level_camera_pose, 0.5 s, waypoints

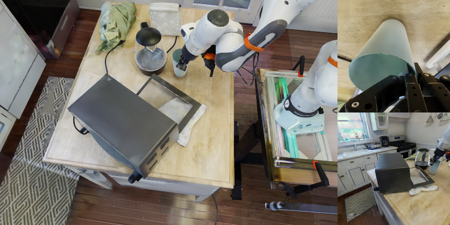R 40 820 666, -34 92 19, -24 12 -96, 5. Camera 931, -1 89 46, 100 1 0
R510705416466592519476512404005

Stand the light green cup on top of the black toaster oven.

R510689416466592519477512403000
